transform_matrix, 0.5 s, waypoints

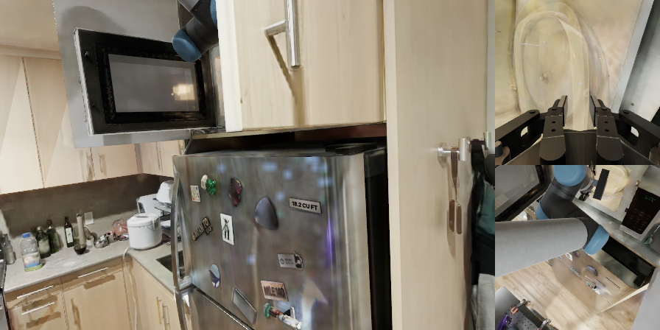R 838 113 110, 65 20 -74, -70 -22 -68, 28. Camera 228 -558 -29, 62 78 -10, 77 -63 -8
matrix: 0.296 -0.703 0.647 0.838 -0.955 -0.220 0.197 0.113 0.004 -0.676 -0.737 0.110; gripper: 0.028

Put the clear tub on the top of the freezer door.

matrix: 0.299 -0.702 0.646 0.835 -0.954 -0.223 0.199 0.114 0.004 -0.676 -0.737 0.115; gripper: 0.000
